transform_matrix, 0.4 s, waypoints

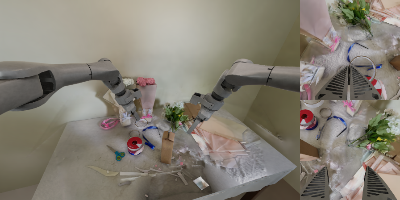R 584 -228 152, 18 26 -95, 82 -57 0, 109. L 659 105 149, 21 -29 -93, -81 -58 -1, 3. Base. Camera 48 26 667, 85 0 -52, -1 -100 -1
right matrix: 0.543 0.820 0.180 0.584 0.778 -0.572 0.259 -0.228 0.315 0.000 -0.949 0.152; gripper: 0.109
left matrix: 0.543 -0.812 0.214 0.659 -0.760 -0.584 -0.286 0.105 0.357 -0.007 -0.934 0.149; gripper: 0.003
base: 0.000 0.000 0.000

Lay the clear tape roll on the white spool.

right matrix: 0.545 0.819 0.179 0.584 0.777 -0.574 0.260 -0.227 0.315 -0.003 -0.949 0.152; gripper: 0.110
left matrix: 0.577 -0.787 0.219 0.585 -0.737 -0.617 -0.274 0.144 0.350 -0.003 -0.937 0.123; gripper: 0.000
base: 0.000 0.000 0.001
